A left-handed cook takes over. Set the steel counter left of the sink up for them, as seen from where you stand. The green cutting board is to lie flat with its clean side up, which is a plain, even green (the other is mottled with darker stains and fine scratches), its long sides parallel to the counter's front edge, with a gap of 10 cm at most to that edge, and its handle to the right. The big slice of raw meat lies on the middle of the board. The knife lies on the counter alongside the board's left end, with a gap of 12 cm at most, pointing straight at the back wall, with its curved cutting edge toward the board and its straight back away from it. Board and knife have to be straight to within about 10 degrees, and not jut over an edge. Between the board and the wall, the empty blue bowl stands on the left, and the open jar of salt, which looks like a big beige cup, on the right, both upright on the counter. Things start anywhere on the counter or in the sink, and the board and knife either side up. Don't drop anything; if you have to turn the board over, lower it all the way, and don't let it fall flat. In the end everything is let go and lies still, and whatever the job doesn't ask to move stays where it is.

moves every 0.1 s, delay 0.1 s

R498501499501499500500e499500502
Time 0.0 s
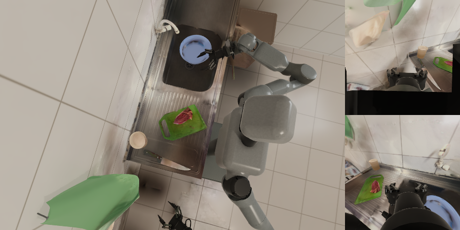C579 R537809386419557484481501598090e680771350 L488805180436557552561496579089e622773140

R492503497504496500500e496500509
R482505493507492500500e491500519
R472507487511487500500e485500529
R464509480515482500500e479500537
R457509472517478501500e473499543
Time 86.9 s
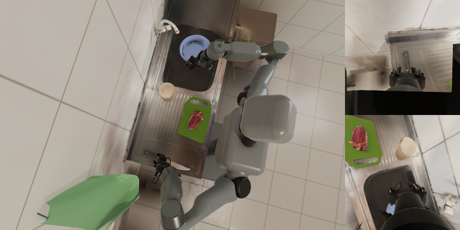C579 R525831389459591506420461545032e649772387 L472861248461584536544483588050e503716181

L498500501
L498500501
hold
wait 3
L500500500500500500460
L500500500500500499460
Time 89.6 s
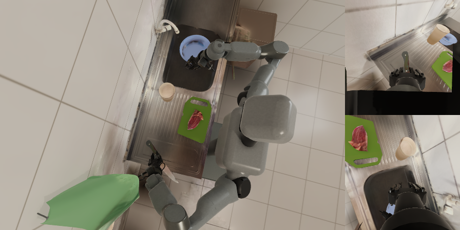C579 R525831389459591506420461545032e649772387 L475848256491578562585473546030e508711178

L509496501502519502490
L509497500502519503490
L509496501503518503490
L511497499502518503490
L511497499502518503490
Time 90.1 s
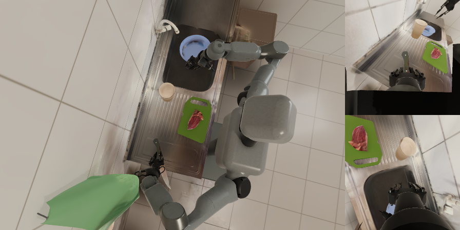C579 R525831389459591506420461545032e649772387 L483846256511575566596475513030e506711181

L506498500501511502490
L506499499501511502490
L510497500502515503490
L507498500502511503490
L507498500501511503490
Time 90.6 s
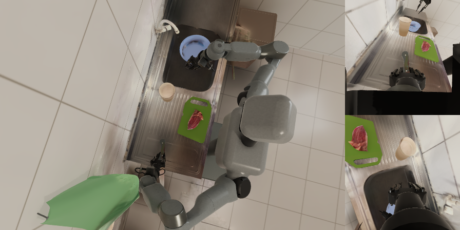C579 R525831389459591506420461545032e649772387 L490845254524574563597479488030e505711183

L511498499501515503490
L508498500501512502490
L507498499502511502490
L510498498502515503490
L508499499501512502490
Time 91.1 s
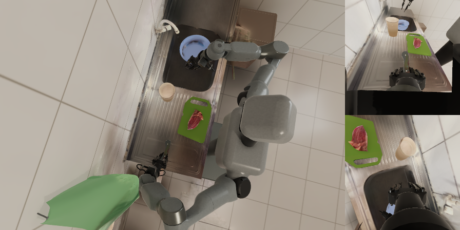C579 R525831389459591506420461545032e649772387 L496845251535574558592483466030e504711185

L508499499501512502490
L511499497501515503490e500503495
L509499499501512503490e501504491
L508498500502511502490
L513499497501514502490
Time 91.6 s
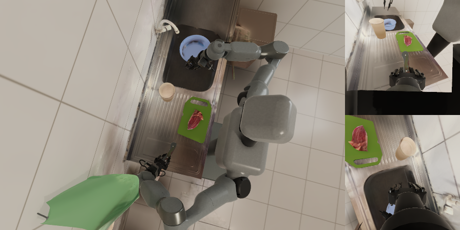C579 R525831389459591506420461545032e649772387 L501845248544575549583488445030e504712185

L510499498501512502490
L510499499501512502490e501506489
L511499496501515503490e501508486
L510499500502512502490
L511499499502512502490
